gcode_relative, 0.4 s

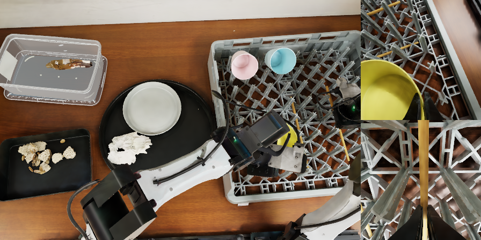R 319 -443 69, 0 1 -100, 3 -100 -1, 6. L 202 -220 141, -2 -65 -76, -96 22 -17, 6. Camera 32 28 894, 36 -1 -93, -4 -100 -1

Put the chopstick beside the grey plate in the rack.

T1 G91 G1 X0.9 Y-1.2 Z-4.2 A0.0 B0.0 C0.0 S0.0
T2 G91 G1 X0.7 Y-1.5 Z-2.8 A0.0 B-0.2 C0.1 S0.0
